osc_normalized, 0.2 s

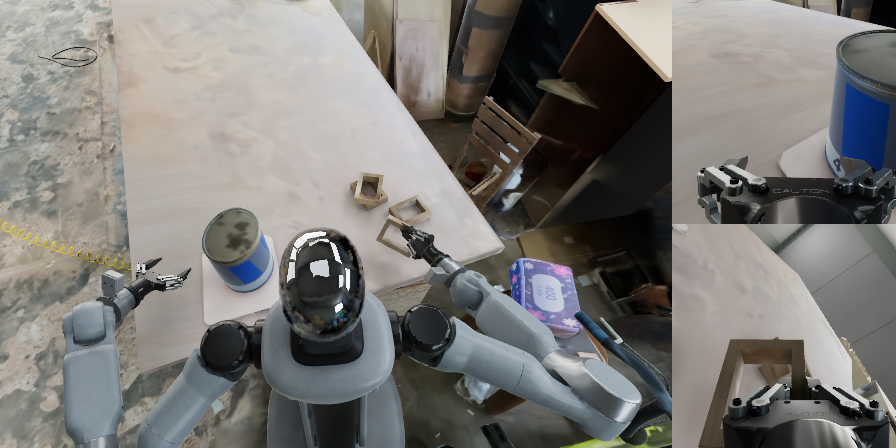R 389 -256 937, 87 43 -24, 43 -41 80, 15. L 301 440 951, 75 -33 -57, -40 -92 1, 101. Camera -190 -9 1937, 52 -3 -86, -7 -100 -1

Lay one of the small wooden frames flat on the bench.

[0.068, 0.069, -0.024, 0.121, 0.163, -0.096, 1.00, 0.000, 0.000, 0.000, 0.000, 0.000, 0.000, -1.00]
